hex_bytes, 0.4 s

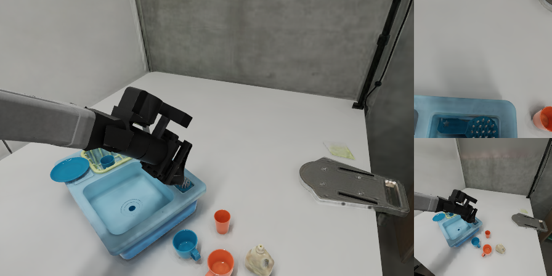R -97 421 436, 47 73 49, 72 1 -69, 46. Camera 565, -2 58 82, 100 4 0

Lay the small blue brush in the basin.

8258188E6800800800534
